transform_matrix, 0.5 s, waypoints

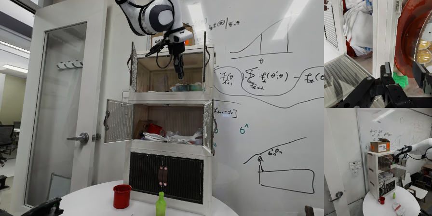R 738 -174 650, 62 0 -78, 77 12 62, 37. Camera 3 -410 423, 91 41 8, 41 -91 4
matrix: -0.096 0.775 0.625 0.738 0.992 0.123 0.000 -0.174 -0.077 0.620 -0.781 0.650; gripper: 0.037

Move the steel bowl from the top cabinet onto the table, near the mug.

matrix: -0.097 0.776 0.624 0.796 0.992 0.125 -0.002 -0.171 -0.080 0.619 -0.782 0.639
